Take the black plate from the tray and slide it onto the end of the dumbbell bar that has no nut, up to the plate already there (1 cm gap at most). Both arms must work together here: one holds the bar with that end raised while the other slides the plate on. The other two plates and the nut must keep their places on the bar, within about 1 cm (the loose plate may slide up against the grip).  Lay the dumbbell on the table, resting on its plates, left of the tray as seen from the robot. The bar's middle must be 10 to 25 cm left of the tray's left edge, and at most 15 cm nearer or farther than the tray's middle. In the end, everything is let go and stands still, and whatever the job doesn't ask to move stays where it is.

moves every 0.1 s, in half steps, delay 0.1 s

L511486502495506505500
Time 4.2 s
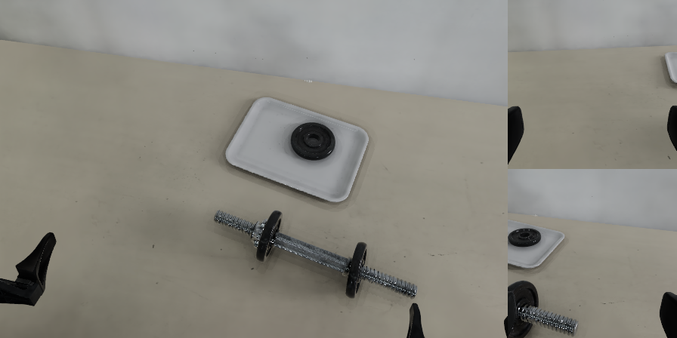C557 R563633283515528595599490487107 L417631311518526595598503480106

L521474502488514510500
L543448510480526522500
L562432517473538529500
L587426531469550540500
L605426542466560545500
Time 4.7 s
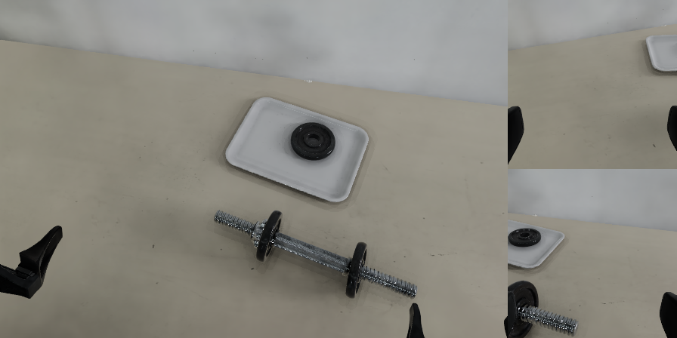C557 R563633283515528595599490487107 L426620313530543585591513461106

L625442550466566545500
L640458552467570543500
L655482545468570538500
L658500540470570538500
L660520530474568533500
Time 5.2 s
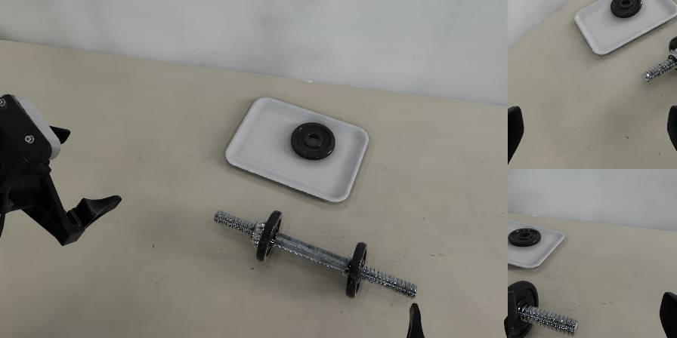C557 R563633283515528595599490487107 L453611325545572553555524420106

L661536521475568531500
L658552506476568527500
L656560496478566526500
L649574481478564522500
L643582470480562522500
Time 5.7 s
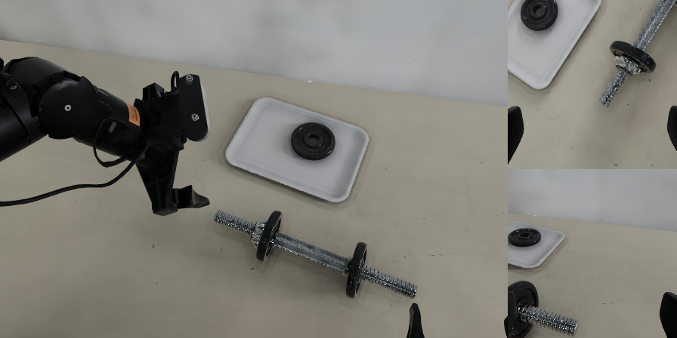C557 R563633283515528595599490487107 L488625329542589515503515401106

L632594457479560518500
L625600449481558518500
L604596444482550513500
L588588445486544511500
L561566454489530506500
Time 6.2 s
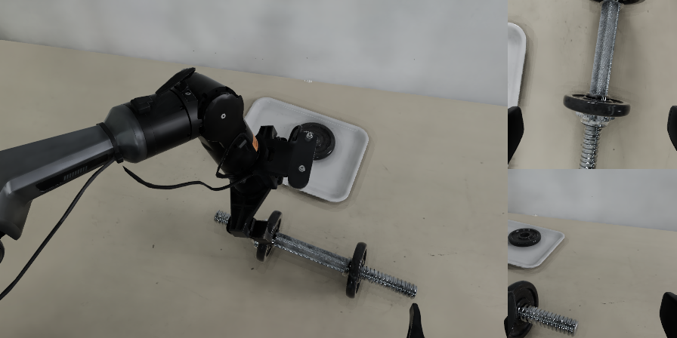C557 R563633283515528595599490487107 L509644322533594492469503405106

L542548464491522504500
L524524475494512501500
L513508483496506499500
L510500488
L508498488
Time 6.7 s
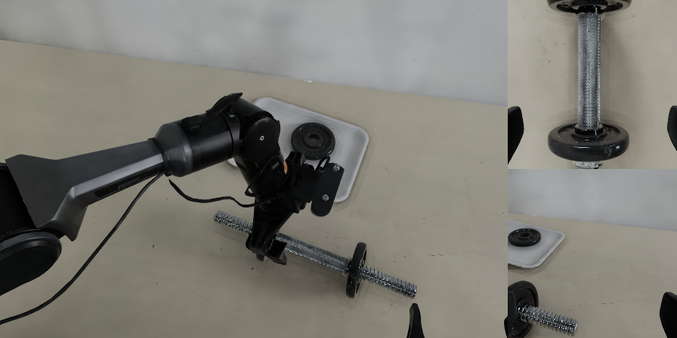C557 R563633283515528595599490487107 L514650319531594487462500408106

L506498487
L506500487
L506500489
L505500493
hold
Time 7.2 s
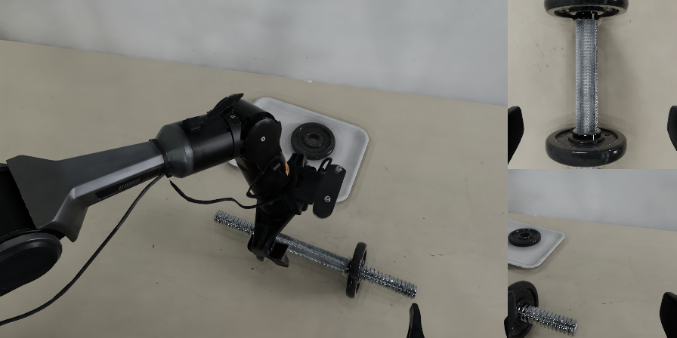C557 R563633283515528595599490487107 L515650318531594486461500408106

hold
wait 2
L508516501501500506500
L518532501504500509500
L526552499506500513488
L527566501507498517488
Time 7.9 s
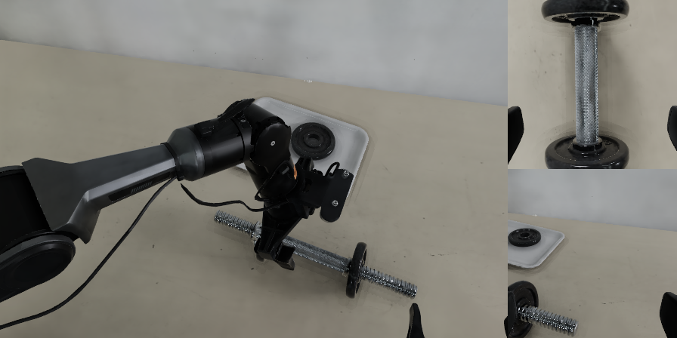C557 R563633283515528595599490487107 L518654317529595486460499408100

L523572504507498515483
L521574504506498511488
L515564503505498505482
L515552505504496501487
L512534508506496499482
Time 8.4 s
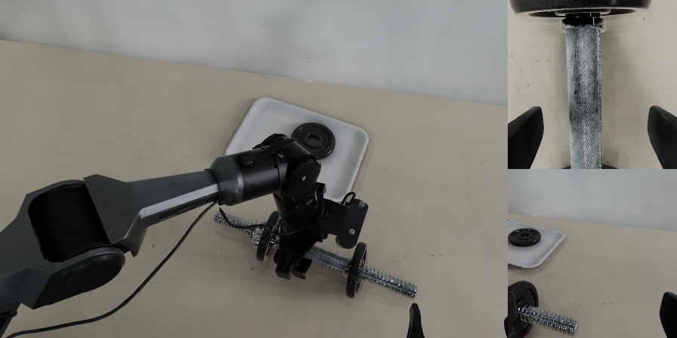C557 R563633283515528595599490487107 L522669315521597487459496409071

L508524509506496499487
L503512508504498499494
L499508506
L497508507502498502460
L497506507504498501460
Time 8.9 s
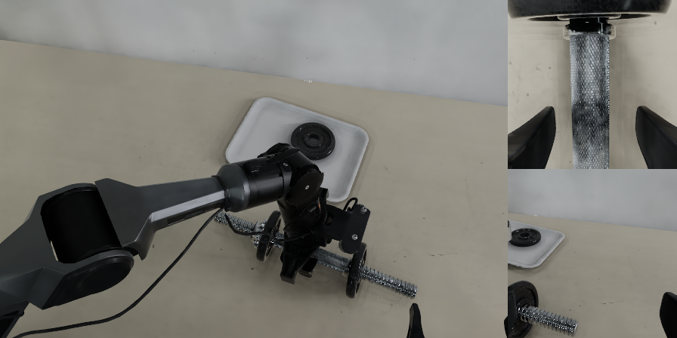C557 R563633283515528595599490487107 L523671315522597488460497408043

L497504507504498501460
L497504505502498502476
L496504503500498502476
L496504503500498502476
L496502503
L496502503
L496502501
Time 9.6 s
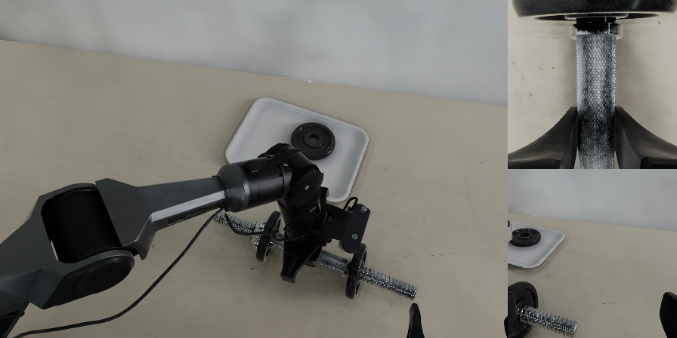C557 R563633283515528595599490487107 L524671316522597489461498408024

L496502501
hold
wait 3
L509474504505500493490
L522446510508500486490
L532422517511500480490
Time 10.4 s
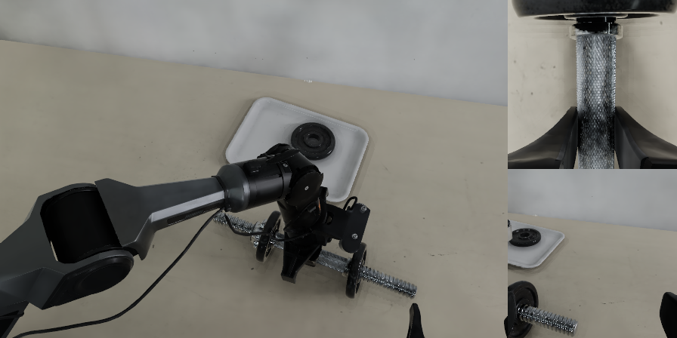C557 R563633283515528595599490487107 L524671316522597490461499408024

L533420516511500480490
L532424517511500480490
L532424517511500480490
L532424517509500480490
L532424517509500480490
L532424517511500480490
L532424517509500480490
L529428515509500480490
L529432515509500482490
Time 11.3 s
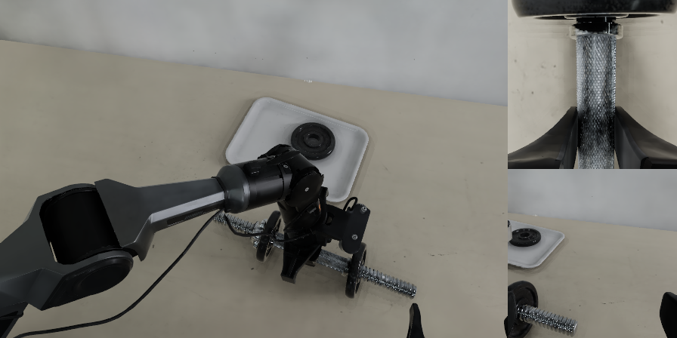C557 R563633283515528595599490487107 L523671316522597490461500408024

L529436513507500482490
L527438513507500482490
L525440512507500484490
L522440508507498484490
L520440507505498485490
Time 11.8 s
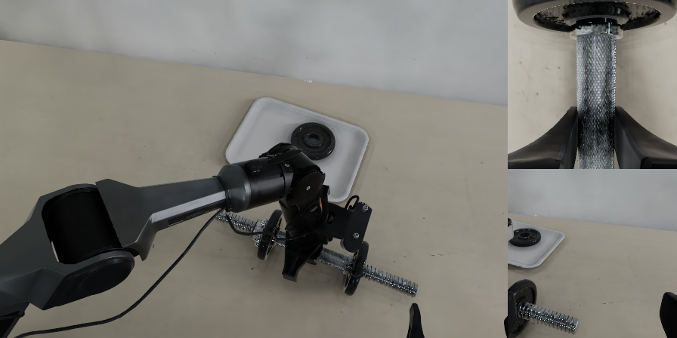C557 R563633283515528595599490487107 L524671317523597491461501408024

L518442507505498485490
L504442499500500490490
L490442492493500493490
L488442490491500483490
L488442490489500474490
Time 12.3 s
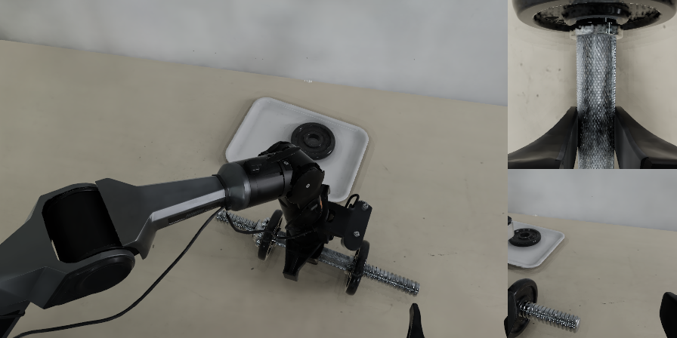C557 R563633283515528595599490487107 L524671316524596487461498408024

L470426481492500467490
L456418471492498467490
L440416462495492470490
L432414460496486476490
L453416468498488480490
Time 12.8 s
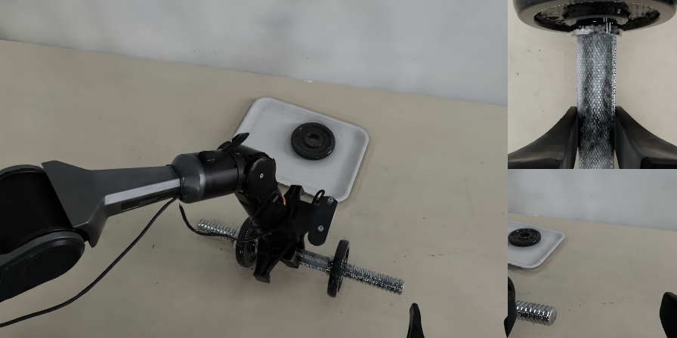C557 R563633283515528595599490487107 L512667312537591483464497407024

L462402483499482474490
L469396498498472468490
R498484509496498501500 L462400515495466464490
R495466515492496503500 L452420527490462469490
R492444534491494504500 L448468538483466477490
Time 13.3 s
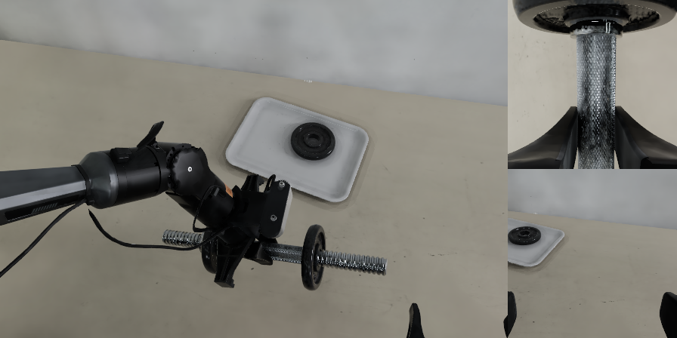C557 R563632284515531594599491487107 L502643311557581492479505402024

R489428549491492504500 L448520546475468486490
R489434549492492503500 L454560537471476497490
R488442559492492503500 L456572539470480501490
R486450570491492504500 L459566540469482500490
R486452580491492504500 L461554542469484496490
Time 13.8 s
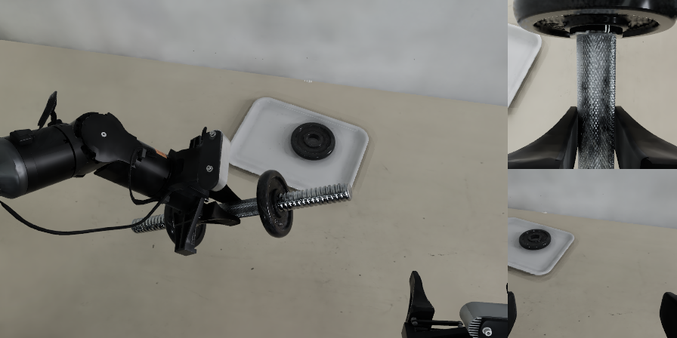C557 R561621293509541591599492493107 L489638322566575502497506400024

R489462561494494503500 L479548528471488495490
R487470563494494501500 L480550534470488493490
R485478574492494501500 L475554539470488493490
R481478587492492501500 L469556544470488491490
R486480568496494501500 L479562532468492494490
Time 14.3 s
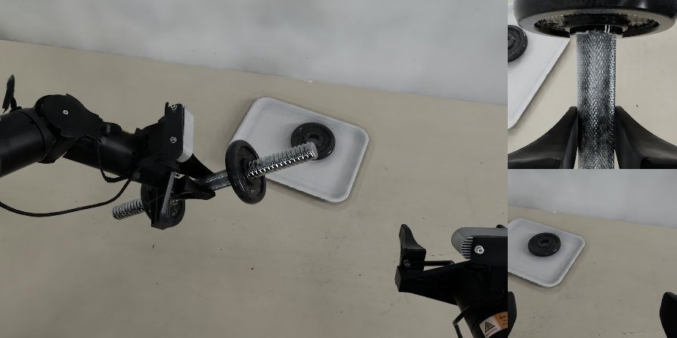C557 R558617307504548588600496498107 L480635332570571510507507401024

R486488568496494499500 L482566534468492494490
R482496577494494499500 L483570538466492494490
R477500588492494501500 L481568540468492492490
R484498568496496501500 L491562530468494492490
R482508566496494499500 L505558515468496492490
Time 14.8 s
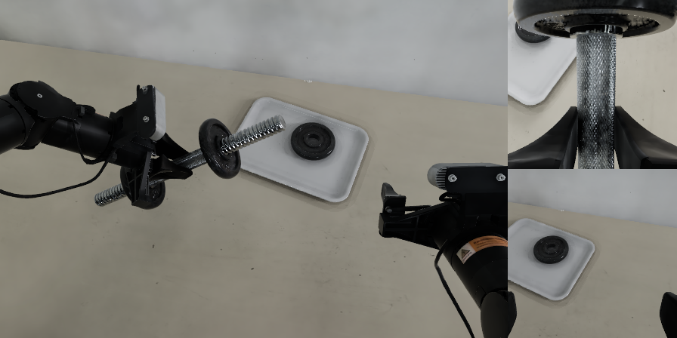C557 R555618322501555584600497501107 L471637342569571516515508401024

R479512573496494499500 L518556499468500492490
R475518584494492499500 L526558489466502490490
R481512564498494500500 L528560485466504490490
R479516563498494498500 L528560485466504492490
R476524569496494501500 L528560485466504492490
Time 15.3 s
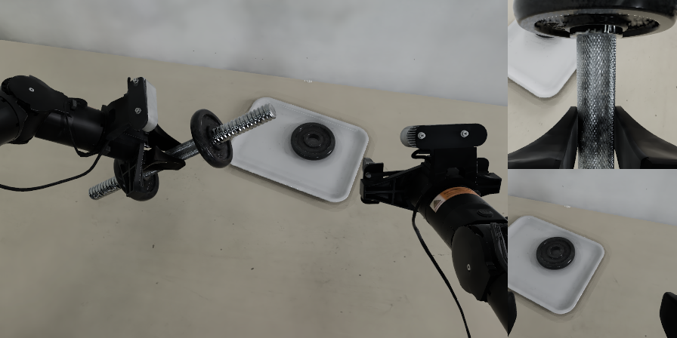C557 R551622334498559580600497505107 L470637344569570517516508402024

R472532578494494501500 L524558485468502494490
R479524561498494498500 L516552489473502495490
R476528557498496498500 L509542492479502498490
R473534562498496498500 L503532493486502501490
R470542569496496501500 L501518494492500501490
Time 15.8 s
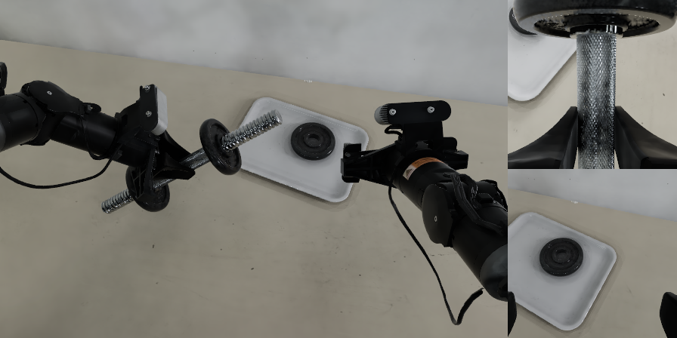C557 R546630346495564577600498508107 L473643343571570508516496401024

R477532553 L499508494
R476536549498494498500 L499502494
R473544554498494498500 L499502494
R468554561496492499500 L501502494
R474540547498494500500 L499502496
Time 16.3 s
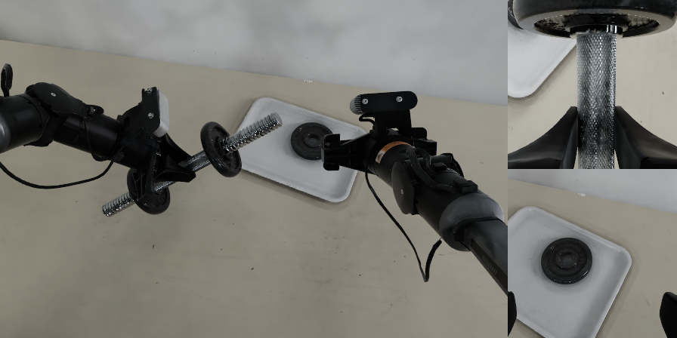C557 R542641357493568573599499510107 L473644343571570508516495401024

R475542543498494498500 L499502496
R472548546498494500500 L499502496
R468556549498494500500
R474546537
R477540531498496500500
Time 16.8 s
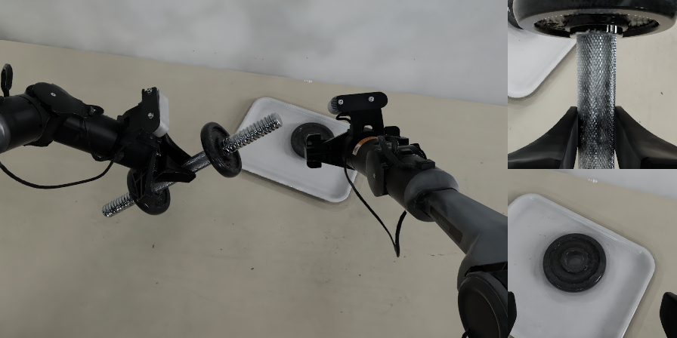C557 R537654364491572569599499513107 L473644342571570508516494401024

R479534528
R481530528
R484526523500496500500
R486520521
R487516519
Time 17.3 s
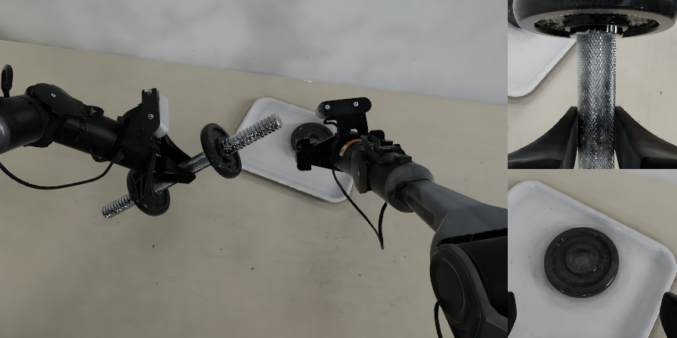C557 R534660367490573568599500515107 L473644342571570507516494402024

R488514514
R488514514
R489512516502498500500
R489510516
R490506514
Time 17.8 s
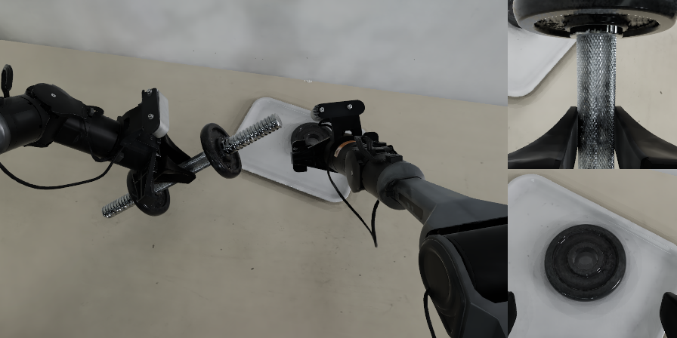C557 R533663369490574567599500515107 L473644342571570507516494402024

R494502509
R496500509
R496498509
R496498509
R496496509
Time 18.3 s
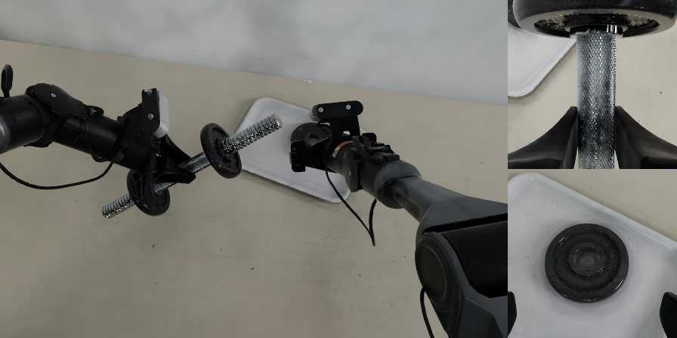C557 R533664369490574567599501515107 L473644342571570507516494402024

R495496507
R497498505
hold
hold
hold
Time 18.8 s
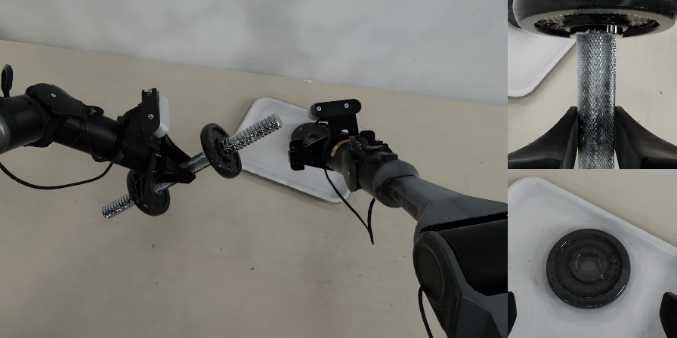C557 R532664370489573568599500516107 L473644342571570507516494402024

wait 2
R497504517
R496512531
R492520544
R492530544
R493540542
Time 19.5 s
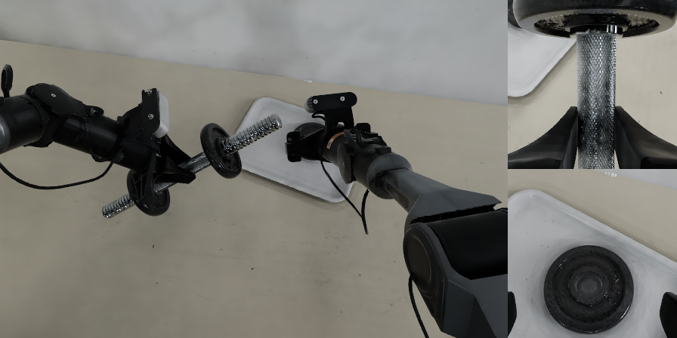C557 R530666379489571569599500516107 L473644342571570507516494402024

R495548538494500499500
R496548525494500499500
R499544514
R499536506
R500530502
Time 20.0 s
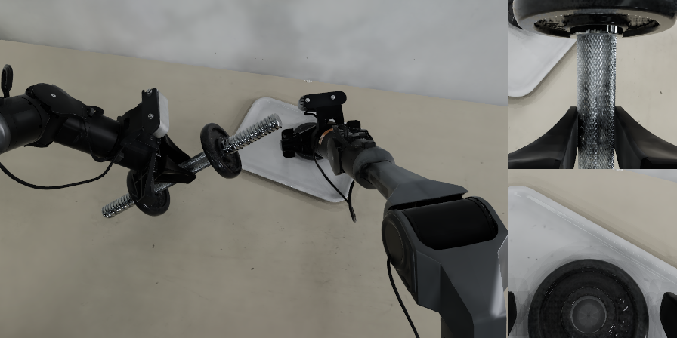C557 R530675384489573568599499516107 L473644342571570507516494402024

R502520500
R502514500
R500506502
hold
R500498502500500500471
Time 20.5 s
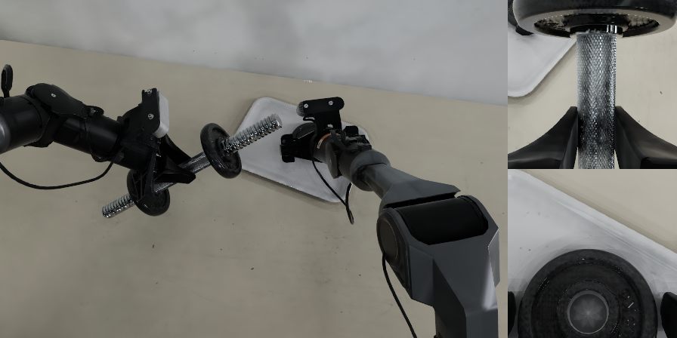C557 R530678384489574567599499516107 L473644342571570507516494402024

R502498500500500500471
R502498500500500500484
R500498500500500500484
R500498500500500500484
hold
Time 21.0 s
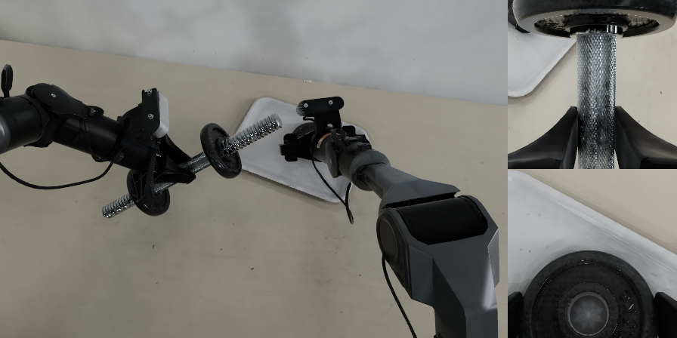C557 R530678384489573567599499516095 L473644342571570507516494402024

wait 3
R502486500500502502490
R502470500
R511442494496510509490
R521412490491518516490
R529380480487528529490
R536350477489538541490
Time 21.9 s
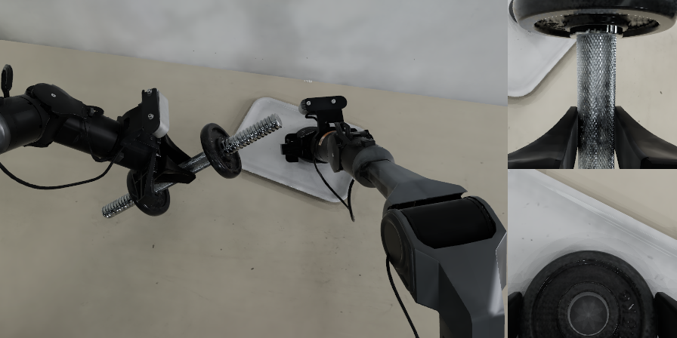C557 R531674379490581558599506510095 L473644342571570507516494402024

R532336474493542550490
R522338467492542554490
R505348458490536557490
R493358448488532559490
R477358443489526561490
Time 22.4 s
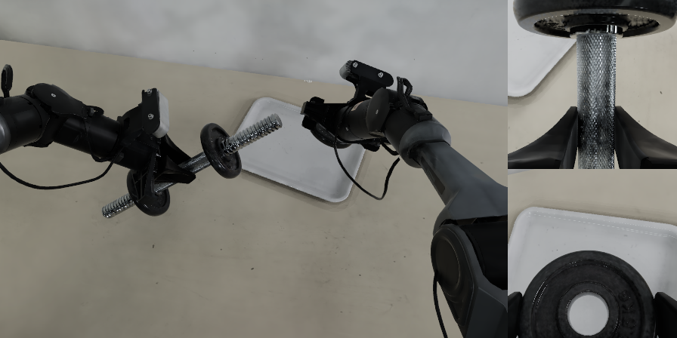C557 R534649370476582552590538480095 L473644342571570507516494402024

R466356439489524563490
R454354437491520563490
R443352435493516562490
R439370442496512554490
R436386449496510545490
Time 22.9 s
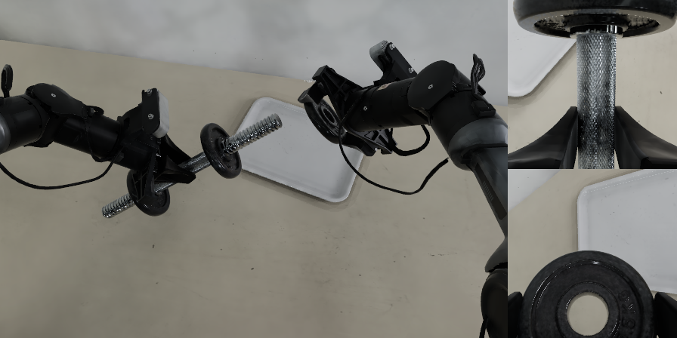C557 R524625356450572548563568463095 L473644342571570507516494402024

R444416463500506531490
R450438473502504520490
R467456484504502513490
R482464491504502509490
R492464499505504507490
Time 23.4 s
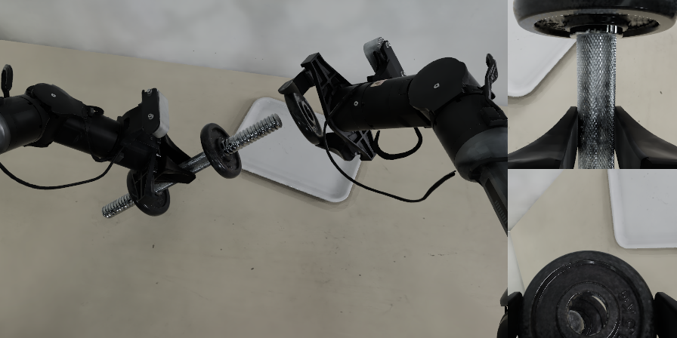C557 R516620352445569546557572461095 L473644342571570507516494402024

R498462502507504507490
R498462502507504507490
R498462502509504504490
R498466502507502505490
R499476504505502503490
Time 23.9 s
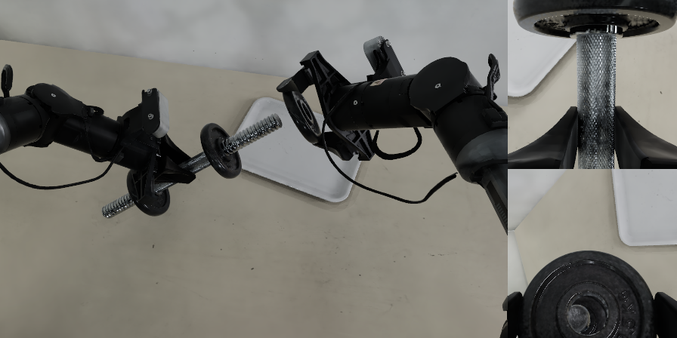C557 R516617351444567548555574461095 L473644342571570507516494402024

R501486504
R501492504
R501494504
R501496504
hold
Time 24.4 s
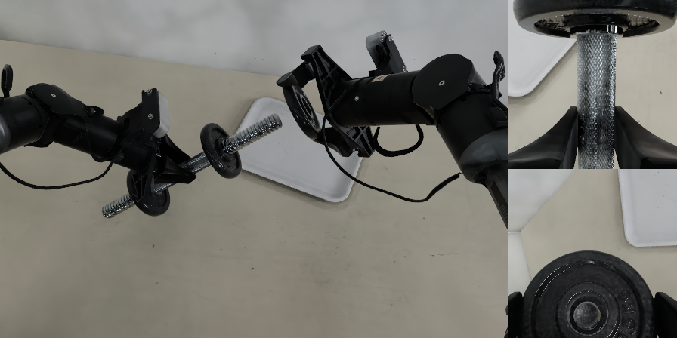C557 R516616352443566549554575462095 L473644342571570507516494402024

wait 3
R494506499
R486510499
R475516498
R469524496
R468526492
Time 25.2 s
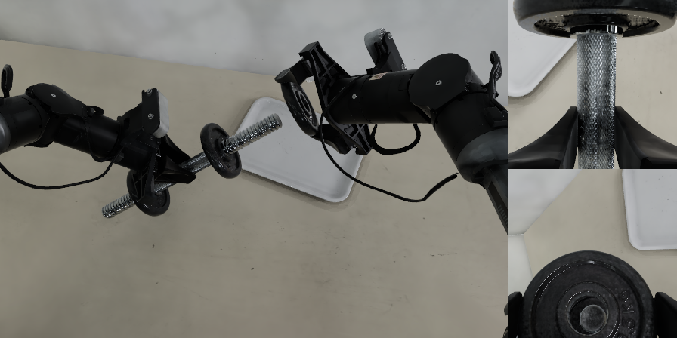C557 R513616352444565551554575463095 L473644342571570507516494402024

R474526493
R485520495
R493518495
R495516497
R497516496
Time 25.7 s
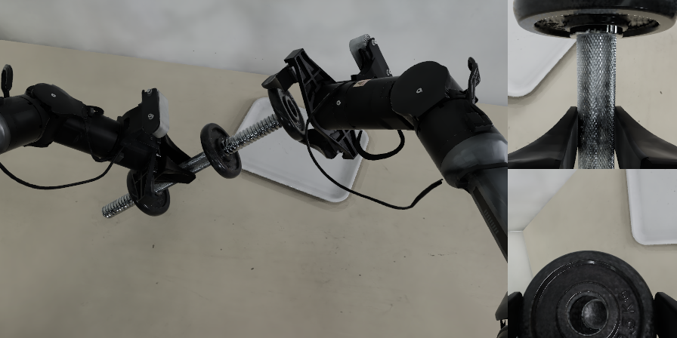C557 R511617352444565550554575463095 L473644342571570507516494402024

R495516497
R495516497
R497514496
R498510498
R498506498
hold
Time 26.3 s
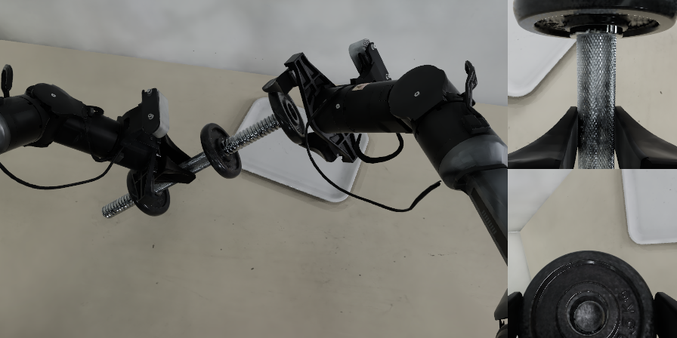C557 R511619351444566550554575462095 L473644342571570507516494402024

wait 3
R498500498
R496502499
R493504497
R491506498
R487508496
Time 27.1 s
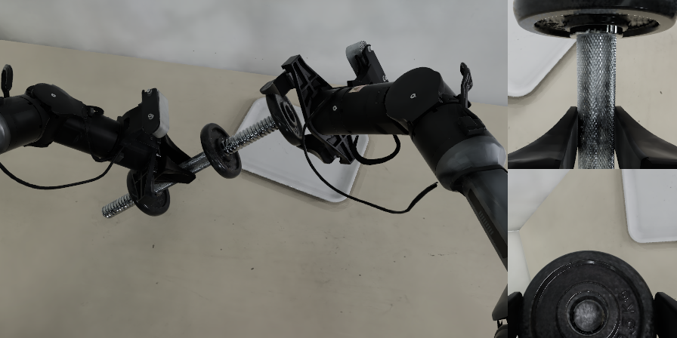C557 R510620351444566549554575461095 L473644342571570507516494402024

R483508497
R475512496
R471516495
R464522494
R460528493
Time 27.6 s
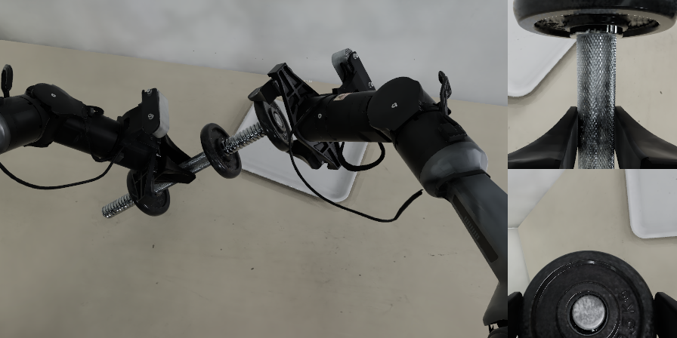C557 R504623350444566549555575462095 L473644342571570507516494402024

R456528492
R456528492
R458526493
R458526493
R464522494
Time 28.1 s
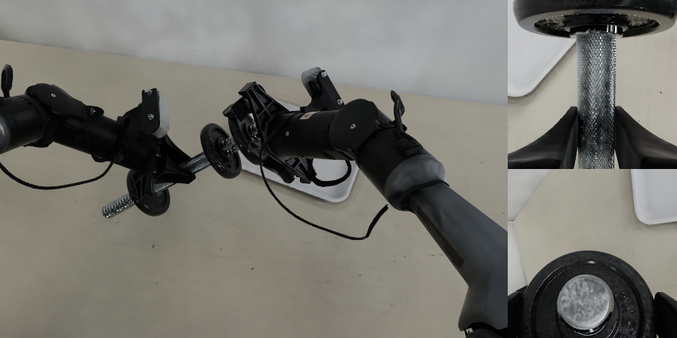C557 R495629348444566549555575462095 L473644342571570507516494401024

R469520496
R475516496
R481512497
R487508498
R490506500
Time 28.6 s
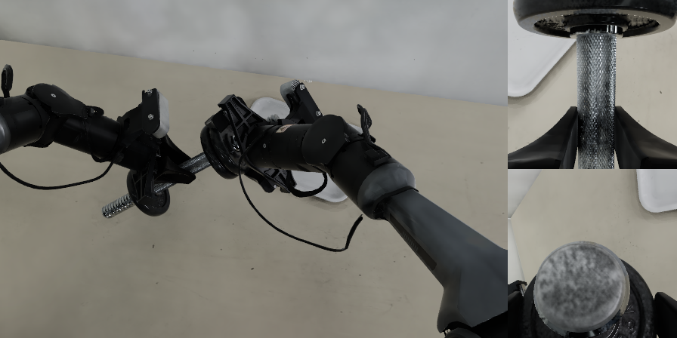C557 R489633347444566549555575462095 L473644342571570507516494401024

R496502501
hold
hold
hold
hold
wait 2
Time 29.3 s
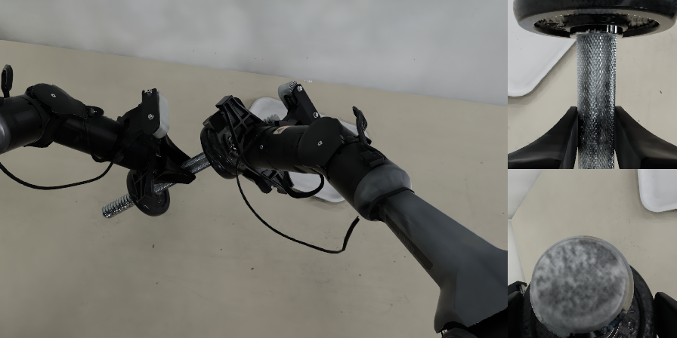C557 R489633347444566550554575462095 L473644342571570507516494401024

hold
R498502498500498500514
R498502498500498500513
R498502498500498500509
R502506500 L504496501
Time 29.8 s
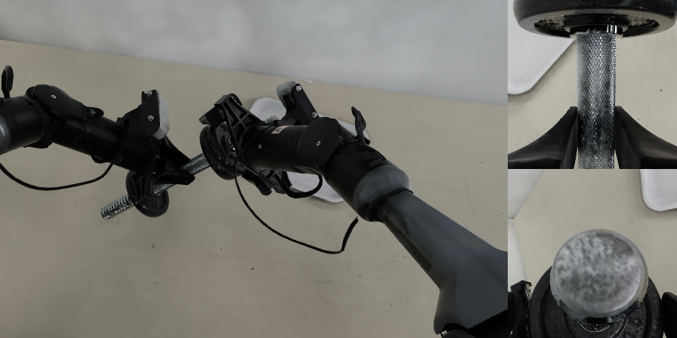C557 R488632347444566550554575462106 L472645342570571507517493402024

R504506499 L504494501
R504506499 L504494501
R511500494 L504494501
R518494489 L504494499
R537480479 L504494499
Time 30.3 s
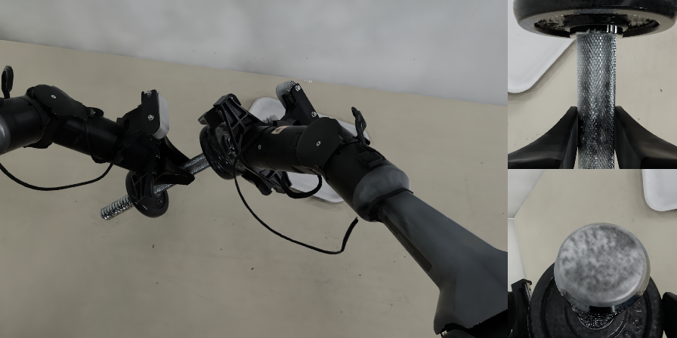C557 R488632346443565550554575463106 L472645342570571507517493402024

R554466472 L504494499
R565458466 L498496502
R566462459 L493496507502502500490
R558480459493498495500 L492492510
R557482457491498494500 L483488519504500501490
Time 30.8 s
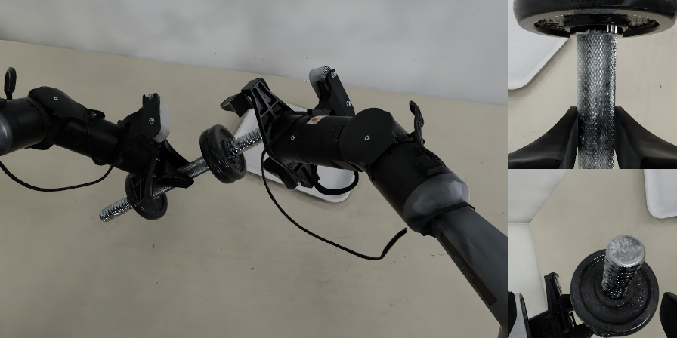C557 R499618342442561554551579465106 L471647341569572506516492402024

R559480457489498494500 L475484529507498505490
R556482459489498494500 L474480533507498505490
R548488463489498496500 L458482548510494508490
R541490468491498496500 L446482559510492512490
R530498476491498496500 L453484551510492510490
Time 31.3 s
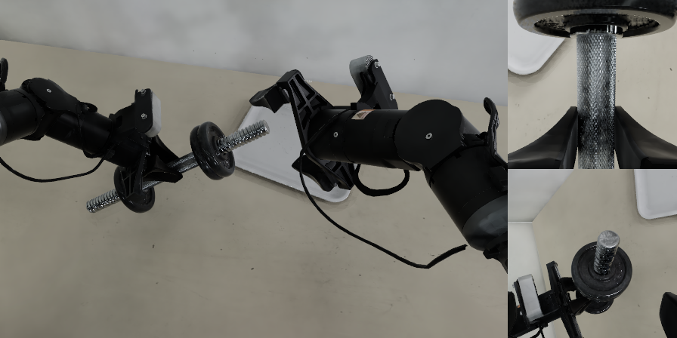C557 R508609336442562553552578465106 L465647346564576507516496401024

R519510484491498496500 L446488559510490512490
R510516490493498495500 L441490564513490516490
R509518492493498497500 L441492566513490518490
R509518494493500497500 L434494571518488521490
R509518494493500497500 L429498578521488525490
